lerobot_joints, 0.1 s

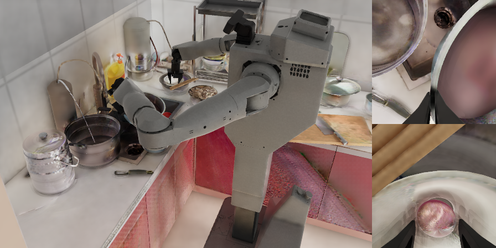R joints -64 -57 81 54 10 30 66, 666 -535 248, 4 12 -99, 88 46 9, 48. L joints 89 61 -95 -106 130 55 -30, 593 186 463, 21 -37 -90, -41 -87 26, 5. Camera -241 1476 1434, 31 -76 -56, -93 -38 0
{"right_j1.pos": -63.8, "right_j2.pos": -56.5, "right_j3.pos": 80.7, "right_j4.pos": 54.4, "right_j5.pos": 9.8, "right_j6.pos": 30.1, "right_j7.pos": 65.8, "right_grip.pos": 54, "left_j1.pos": 88.6, "left_j2.pos": 60.7, "left_j3.pos": -94.9, "left_j4.pos": -105.7, "left_j5.pos": 130.0, "left_j6.pos": 54.5, "left_j7.pos": -29.9, "left_grip.pos": 6}

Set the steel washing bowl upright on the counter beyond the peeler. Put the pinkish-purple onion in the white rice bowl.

{"right_j1.pos": -63.8, "right_j2.pos": -56.5, "right_j3.pos": 80.7, "right_j4.pos": 54.3, "right_j5.pos": 9.9, "right_j6.pos": 30.1, "right_j7.pos": 65.7, "right_grip.pos": 65, "left_j1.pos": 86.5, "left_j2.pos": 75.7, "left_j3.pos": -93.8, "left_j4.pos": -110.2, "left_j5.pos": 131.4, "left_j6.pos": 52.0, "left_j7.pos": -25.8, "left_grip.pos": 0}
